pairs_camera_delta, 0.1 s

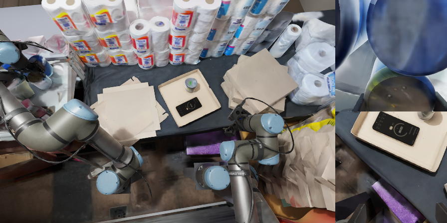R 329 60 981, -22 3 97, 61 -77 17, 88. L -700 -177 982, 3 46 89, 95 -29 12, 82. Camera 1205, 3 -29 -96

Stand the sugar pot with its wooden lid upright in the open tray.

R: position x=+0 y=+0 z=+0 rotation rx=+0.1 ry=+0.0 rz=+0.0 | L: position x=+13 y=-2 z=+1 grip=-40
